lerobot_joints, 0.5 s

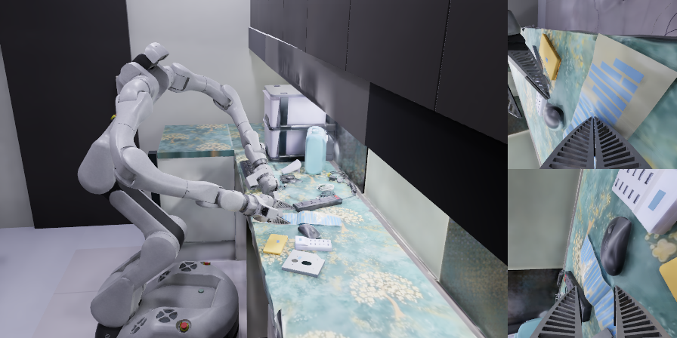R joints -43 -66 -40 -102 137 -10 -2, 569 -139 70, 68 59 -44, -28 -35 -89, 49. L joints -14 50 109 -98 27 -1 -3, 526 -24 15, 40 -68 -62, -32 53 -79, 0. Camera 618 -1758 854, -11 93 -34, 99 12 0
{"right_j1.pos": -43.4, "right_j2.pos": -65.5, "right_j3.pos": -40.1, "right_j4.pos": -102.1, "right_j5.pos": 137.4, "right_j6.pos": -10.0, "right_j7.pos": -1.7, "right_grip.pos": 41, "left_j1.pos": -13.6, "left_j2.pos": 50.4, "left_j3.pos": 108.7, "left_j4.pos": -97.8, "left_j5.pos": 27.2, "left_j6.pos": -1.0, "left_j7.pos": -3.3, "left_grip.pos": 0}

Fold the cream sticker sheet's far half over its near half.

{"right_j1.pos": -43.5, "right_j2.pos": -57.5, "right_j3.pos": -41.9, "right_j4.pos": -99.3, "right_j5.pos": 137.1, "right_j6.pos": -4.9, "right_j7.pos": -1.3, "right_grip.pos": 42, "left_j1.pos": -13.6, "left_j2.pos": 50.4, "left_j3.pos": 108.7, "left_j4.pos": -97.8, "left_j5.pos": 27.2, "left_j6.pos": -1.0, "left_j7.pos": -3.3, "left_grip.pos": 0}
